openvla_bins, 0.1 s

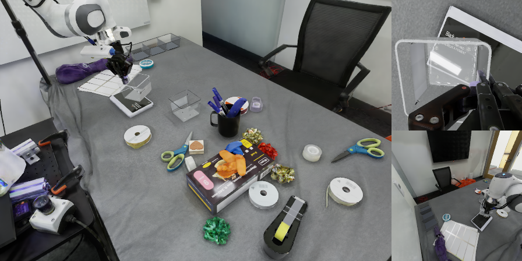R -300 -210 981, 15 76 64, -90 -17 41, 4. Camera 614, -6 -73 -68

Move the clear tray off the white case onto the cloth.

133 124 131 128 128 128 1
